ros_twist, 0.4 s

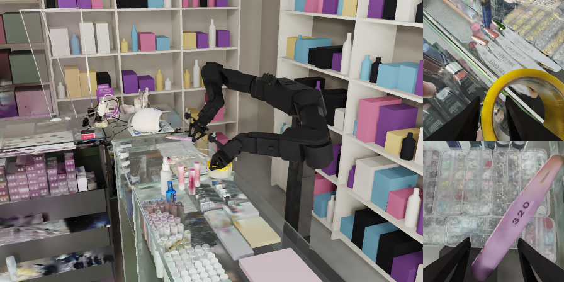R 386 -263 13, 58 1 -82, 1 -100 0, 58. L 434 188 46, 47 -47 -75, -71 -70 -1, 31. Camera 987 1688 742, -32 -88 -34, -94 34 0

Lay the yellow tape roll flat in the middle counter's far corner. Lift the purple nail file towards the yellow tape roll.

right_twist: {linear: {x: 0.000, y: 0.000, z: 0.000}, angular: {x: 0.00, y: 0.00, z: 0.00}}
right_gripper: {position: 0.055}
left_twist: {linear: {x: 0.002, y: 0.001, z: 0.000}, angular: {x: 0.01, y: 0.00, z: 0.00}}
left_gripper: {position: 0.029}
